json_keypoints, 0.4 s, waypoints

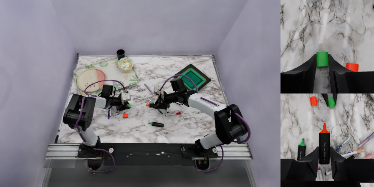R 255 -55 101, 4 83 -55, 100 -8 -4, 26. L 291 124 19, 16 -85 -50, -98 -19 1, 26. Camera -160 54 966, 50 -1 -87, 0 -100 1
{"right": {"points": [250.2, -154.8, 167.0, 232.7, -52.9, 102.0, 278.3, -56.5, 100.1]}, "left": {"points": [271.3, 225.5, 79.1, 268.7, 119.2, 18.9, 313.5, 128.1, 18.7]}}

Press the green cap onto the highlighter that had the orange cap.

{"right": {"points": [256.2, -155.1, 165.1, 251.0, -51.9, 103.3, 271.0, -53.1, 102.9]}, "left": {"points": [270.3, 225.5, 102.5, 279.7, 121.8, 42.0, 299.3, 125.7, 41.8]}}
